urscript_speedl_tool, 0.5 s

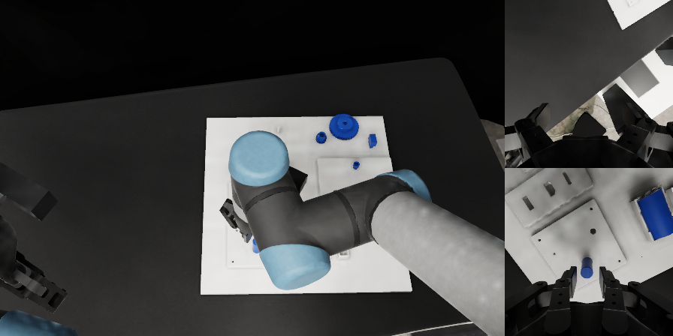R 9 828 307, 0 100 -1, 87 -1 -49, 28. L -270 584 164, 2 100 1, 86 -1 -50, 85. Camera 900, 0 88 48, 100 0 0

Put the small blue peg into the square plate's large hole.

speedl(in_tool([0.013, 0.003, -0.035, 0.00, 0.00, 0.00]), a=5) # right
rq_move(169) # right
speedl(in_tool([0.000, 0.000, 0.000, 0.00, 0.00, 0.00]), a=5) # left
rq_move(0) # left
